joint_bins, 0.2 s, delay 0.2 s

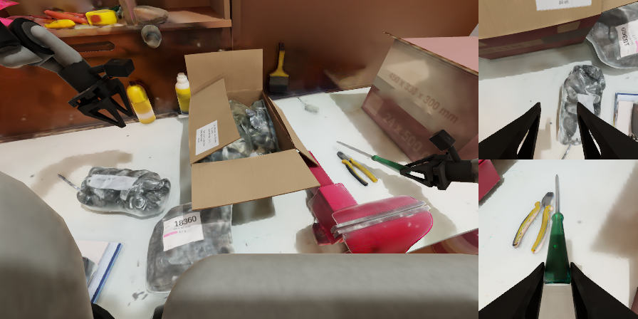R joints -42 88 -67 -83 62 -15 -40, 453 -445 70, 60 47 -65, 61 -79 0, 31. L joints -76 76 -65 -84 27 -5 -84, 469 343 248, 0 -42 -91, -100 0 0, 45. Torso joints 702. Base. Camera 63 60 517, 70 0 -72, 0 -100 0

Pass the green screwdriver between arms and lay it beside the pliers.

132 123 131 134 128 123 128 0 128 128 128 128 128 128 128 128 128 128 128 128
